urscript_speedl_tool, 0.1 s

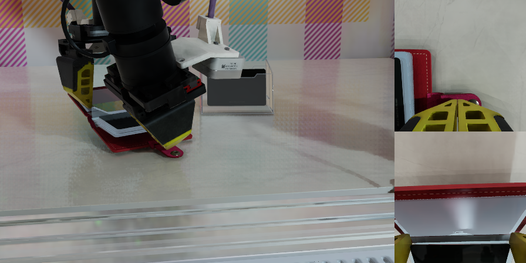R -95 152 646, 3 100 -5, 84 1 54, 84. L -31 179 548, 20 92 33, 54 18 -82, 0. Camera 197, 0 30 95, 100 0 0

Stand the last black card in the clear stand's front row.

speedl(in_tool([0.043, -0.002, 0.008, 0.00, 0.11, -0.01]), a=5) # right
rq_move(37) # right
speedl(in_tool([0.000, 0.000, 0.000, 0.00, 0.00, 0.00]), a=5) # left
rq_move(255) # left
